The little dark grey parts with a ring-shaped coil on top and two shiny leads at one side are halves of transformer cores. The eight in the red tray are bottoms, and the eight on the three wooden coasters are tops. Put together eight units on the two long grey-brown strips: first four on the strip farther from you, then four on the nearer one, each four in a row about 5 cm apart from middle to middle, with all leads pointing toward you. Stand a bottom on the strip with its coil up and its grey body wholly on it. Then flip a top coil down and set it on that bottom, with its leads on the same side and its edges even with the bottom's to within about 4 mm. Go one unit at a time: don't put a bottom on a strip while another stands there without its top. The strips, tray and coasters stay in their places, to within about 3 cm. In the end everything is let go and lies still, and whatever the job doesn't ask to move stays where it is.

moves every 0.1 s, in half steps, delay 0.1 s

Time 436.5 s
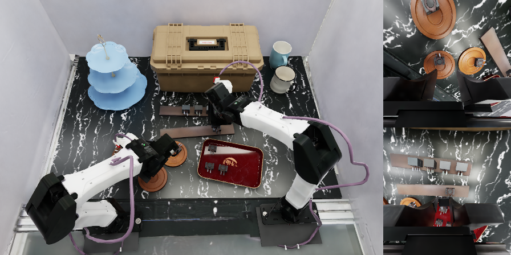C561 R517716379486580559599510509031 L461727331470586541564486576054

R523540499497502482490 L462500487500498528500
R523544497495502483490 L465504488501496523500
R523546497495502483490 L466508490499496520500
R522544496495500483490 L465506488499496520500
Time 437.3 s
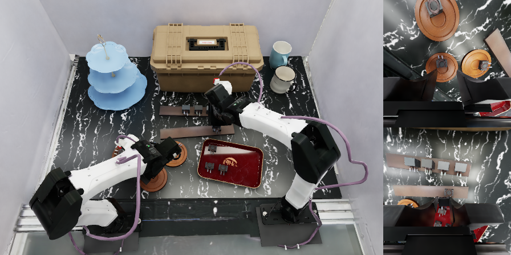C561 R518718380487579559599509509031 L460730331466585541564489576054

R520532496496502484490 L468502489499498518500
R519530494495502487490 L468500489499498518500
R515522494496500489490 L467502487499498518500
R511510496497500493490 L467500487499498518500
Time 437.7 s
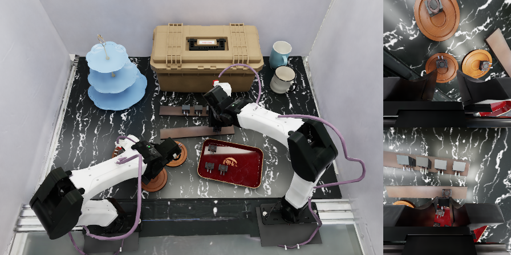C561 R519722380491581558600505509031 L460730331466584541564489576054

R507502497 L470502489498498516500
R505500496 L474500489497498514500
R503500497 L481500490497500510500
L488500492499500507500
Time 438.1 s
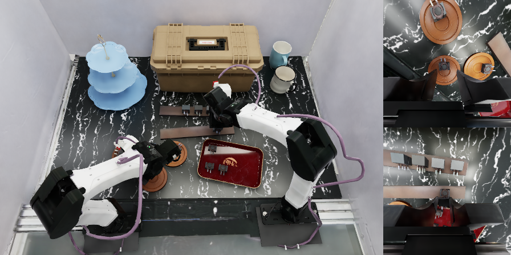C561 R520723379493581558600502509031 L457730331461582541564492576054

L496500495
R498496501
R496496501
R496496501
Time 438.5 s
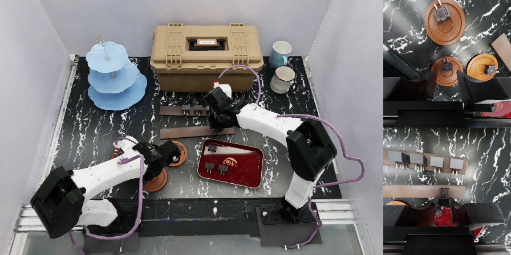C561 R521723379494582557600502509031 L456730330459582541564494576054

R495496504
R495496504
R495496504
R496502512503502503490 L503508501498498501500
R496508521505504502490 L504514500
R496508521505504502490 L504516500498496501500
R495510526508506503490 L507516501498496501500
R496506527510508503490 L507518501500494500500
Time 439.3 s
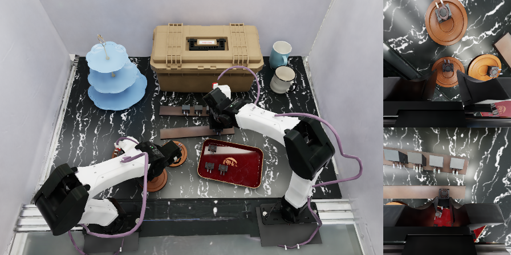C561 R520725379494582557600501508031 L456731329457581539563497577054

R497504529510508504490 L507518501
R499508524508508503490 L507518501500494500500
R500508522506506504490 L507518501
R501508519505506502490 L507518501500496500500
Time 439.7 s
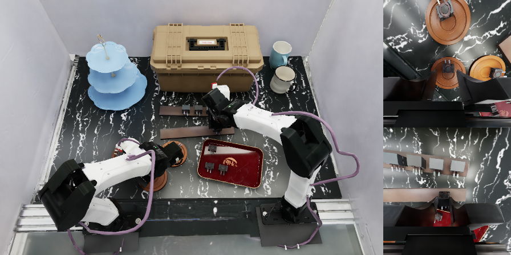C561 R520727381495581558600501508031 L456734329454581537562499579054

R502508516503506503490 L507516501
R503506514503506503490 L508510503
R503502514503506503490 L505508502
R503502514503506503490 L505504502
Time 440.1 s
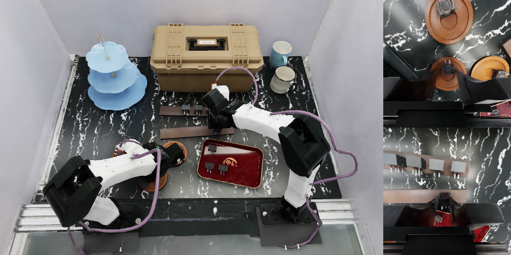C561 R519728381495581558600500508031 L456736329453581536561500579054

R503502514503506503490 L505504502
R503502514503506503490 L505504502
R503502512503506503490 L504504500
R502502510503506503490 L503502501
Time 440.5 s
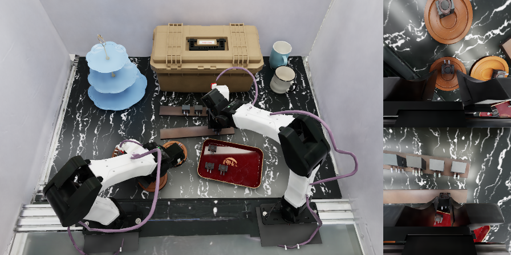C561 R519727382495581559600501507031 L456736329454581536561499580054

R503502507
R503502503
R504502499
R505502496
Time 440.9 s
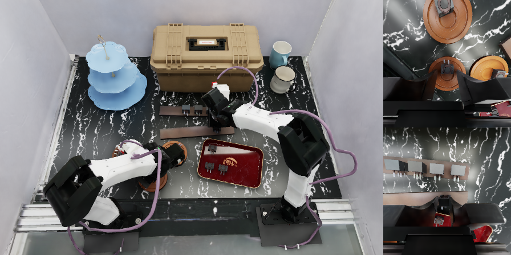C561 R519727383495580560600502505031 L457736329454581537561498579054

R505502496
R505502496
R504502494
R502502495
R502502495
R504502494
R503502497499498498517 L500500500498498501466
R502502495499498498517 L500500500498498501466
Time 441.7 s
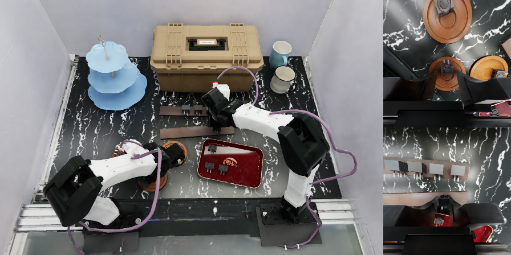C561 R519727384495580560600502505032 L457736329454581537561498579046

R503502497499498498515 L502500499500500500474
L502500499498500501490
L502500499500500500490
L500500500500498500490
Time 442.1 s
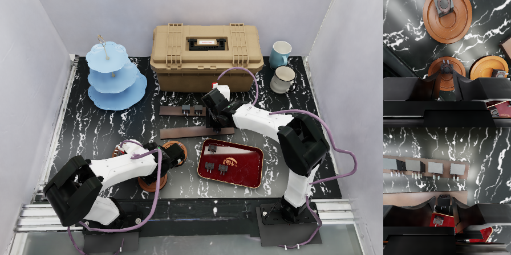C561 R519728383496580560600502505046 L457736329454581537561498580031

hold
R500482500503498501500 L498486501501502497490
R501466502505498502500 L497474503502506495490
R501452502508498503500 L497462503503508492490
R499440503508498503500 L497454503505510491490
R498434505509498505500 L498454505503508492490
R497436508508498503500 L498458505502506495490
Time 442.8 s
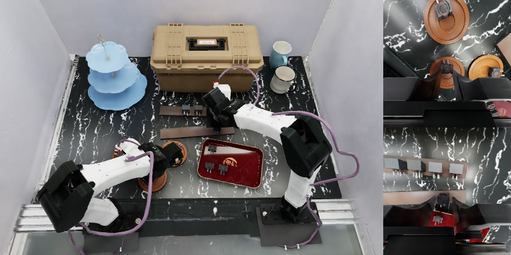C561 R520725382496580560600502505046 L456732329457581539563495578031

R491440495506502504500 L502464506498512494490
R489442483506508504500 L506468504495516493490
R486456454506518504506 L513470501491528489490
R479466431505526507506 L520472501488536486490
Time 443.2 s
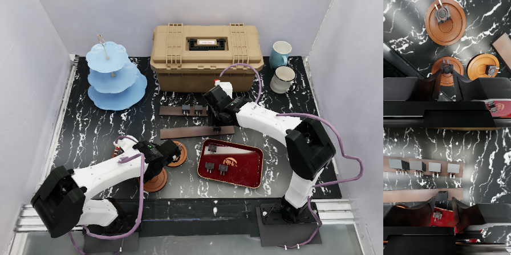C561 R521721381498580560600500503048 L455729330460583540566496575031

R476476430505524507500 L522476502490536485490
R484494422502530506500 L527476504491540482490
R496508426501532504500 L533476506493540483490
R499512427501532502500 L536476509495540483490
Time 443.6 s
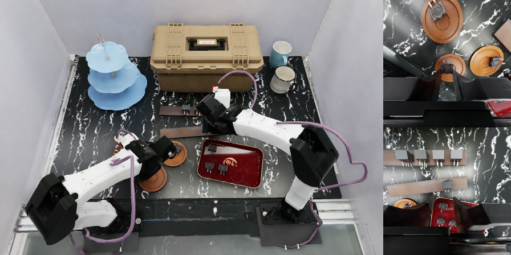C561 R517720370503579561600502493052 L456727328468587538577500564031

R500504446501524504500 L532478511500530483490
R501502461504522505500 L533476513501532482490
R503506471504520505500 L534474514503534480490
R501510471503518503500 L536474514503536480490
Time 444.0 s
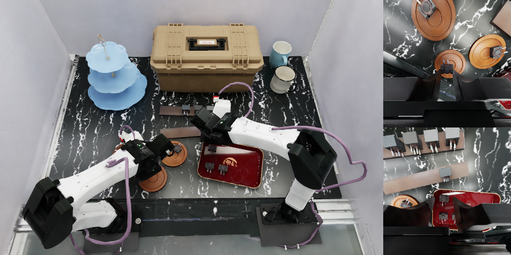C561 R517723364509579560599502484052 L458726327477590538585500553031

R497506475503514503500 L532476515503530481490
R498508484503510503500 L536476514503534481490
R501512491503508501500 L536474514505536481490
R503516492 L538472515507538480490
